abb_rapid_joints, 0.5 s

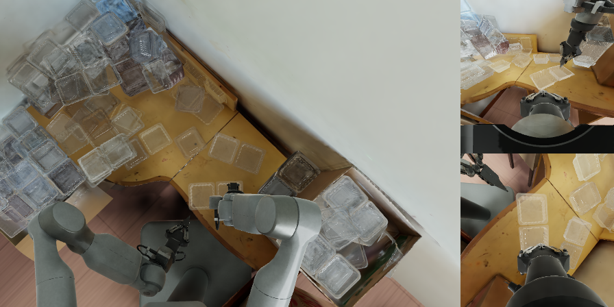R joints 48 72 -136 109 81 -20 8, 411 -191 43, 22 -1 -98, 98 -1 22, 0. L joints -9 -73 115 -115 -83 -32 -74, 316 -24 53, 69 -37 -62, -47 -88 0, 0. Camera 346 -172 1479, 14 -1 -99, -2 -100 0
T_ROB_R: MoveAbsJ [47.8,72.4,-135.7,109.2,80.5,-19.7,8.5], vmax, fine, tool0;
T_ROB_R: g_MoveTo 0.0;
T_ROB_L: MoveAbsJ [-9.2,-73.5,115.1,-115.3,-83.2,-32.2,-73.6], vmax, fine, tool0;
T_ROB_L: g_MoveTo 0.0;

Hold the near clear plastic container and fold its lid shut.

T_ROB_R: MoveAbsJ [42.2,71.7,-134.7,106.0,79.1,-20.4,10.0], vmax, fine, tool0;
T_ROB_L: MoveAbsJ [-4.6,-68.7,110.2,-114.2,-79.7,-26.4,-71.9], vmax, fine, tool0;
